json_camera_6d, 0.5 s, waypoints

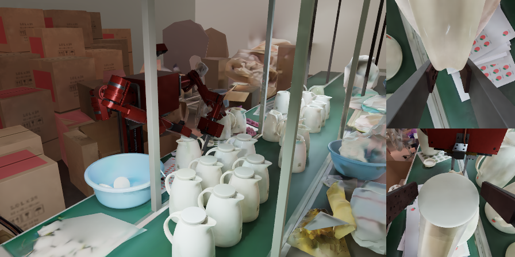R -25 38 1563, 52 30 80, 77 22 -59, 91. L 54 113 1660, -34 94 7, -61 -28 75, 24. Camera 794, 0 -94 -34
{"right": {"position": [-0.025, 0.038, 1.563], "rotation": [0.357, -0.927, 0.115, 0.773, 0.223, -0.594], "gripper": 0.091}, "left": {"position": [0.054, 0.113, 1.660], "rotation": [-0.717, -0.217, -0.662, -0.606, -0.276, 0.746], "gripper": 0.024}}

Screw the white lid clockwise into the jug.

{"right": {"position": [-0.027, 0.030, 1.560], "rotation": [0.442, -0.854, 0.276, 0.787, 0.220, -0.577], "gripper": 0.089}, "left": {"position": [0.053, 0.113, 1.660], "rotation": [-0.716, -0.217, -0.663, -0.606, -0.276, 0.746], "gripper": 0.000}}
